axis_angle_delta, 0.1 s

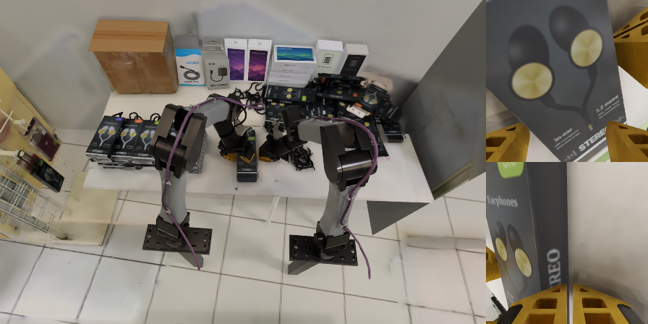R 312 -21 29, -5 66 -75, -2 -75 -66, 0. L 286 49 51, -25 -40 -88, -23 -86 45, 50. Camera -176 28 894, 47 2 -88, 7 -100 2

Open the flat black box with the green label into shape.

right position: -0.3 0.4 -0.2; rotation: 0.91 0.41 -0.01 2.0
left position: 0.0 0.1 0.2; rotation: 0.14 -0.20 -0.97 14.3; gripper: 5.0
